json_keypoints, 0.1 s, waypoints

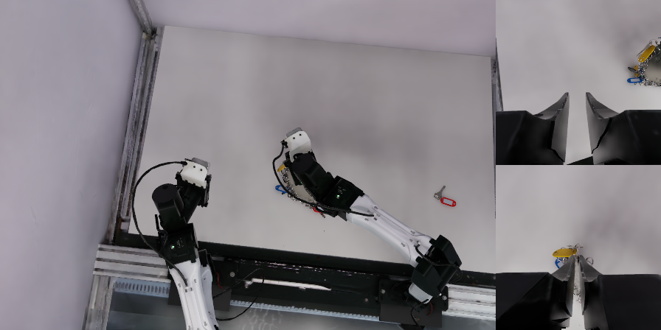R 321 82 171, 65 42 -63, 58 -82 5, 1. L 242 315 232, 87 -24 -43, -26 -97 2, 19. Camera 11 173 1369, 23 3 -97, 11 -99 0
{"right": {"points": [243.1, 31.6, 247.3, 314.7, 90.9, 170.7, 327.0, 73.4, 171.7]}, "left": {"points": [137.5, 344.5, 284.6, 236.4, 296.3, 232.9, 246.7, 334.4, 232.0]}}

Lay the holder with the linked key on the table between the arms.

{"right": {"points": [255.4, 27.7, 267.1, 332.0, 94.4, 202.5, 343.7, 78.1, 202.6]}, "left": {"points": [137.4, 344.3, 284.1, 236.4, 295.6, 232.8, 246.9, 334.3, 232.1]}}
